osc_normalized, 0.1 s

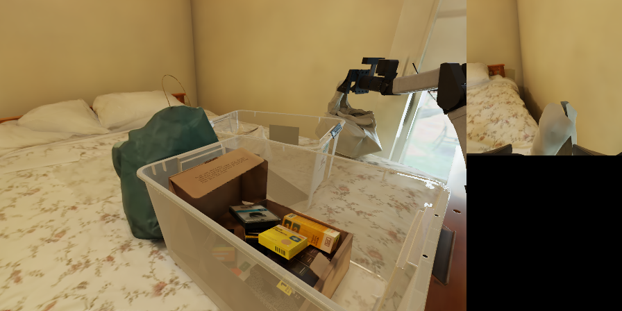R 559 -376 271, 92 -39 1, -39 -92 -2, 74. Camera 99 747 423, 68 -61 -41, -67 -74 0

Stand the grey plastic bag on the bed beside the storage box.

[-0.016, 0.011, 0.010, 0.007, 0.005, -0.010, -1.00]
